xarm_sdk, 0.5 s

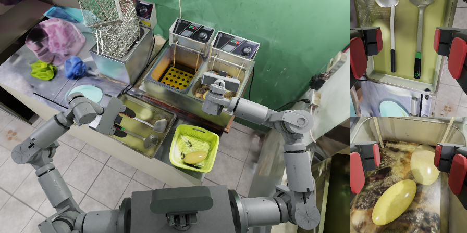R 726 -305 300, 67 -30 -68, -40 -92 0, 106. L 515 270 190, 21 -20 -96, -82 50 -29, 106. Camera -14 12 1239, 47 -2 -88, -7 -100 -2
right.set_servo_cartesian([725.9, -304.5, 300.0, 179.6, -46.8, -23.4])
right.set_gripper_position(850)
left.set_servo_cartesian([514.5, 269.9, 190.1, -163.4, -3.0, -122.6])
left.set_gripper_position(849)

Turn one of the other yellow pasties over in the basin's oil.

right.set_servo_cartesian([730.3, -309.8, 299.2, 177.4, -45.2, -18.2])
left.set_servo_cartesian([514.7, 269.8, 190.0, -163.4, -3.0, -122.6])
left.set_gripper_position(850)
